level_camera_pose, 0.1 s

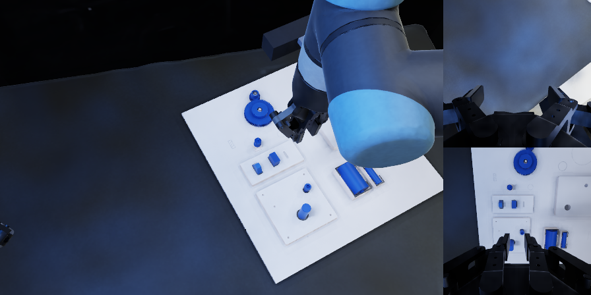R 125 548 297, 0 100 0, 89 0 46, 22. L -276 443 130, 1 100 -1, 86 -1 -51, 85. Camera 748, 0 90 44, 100 0 0
R531637324500600500589500546022 L431611283501600499586499449085

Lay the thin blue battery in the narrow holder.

done
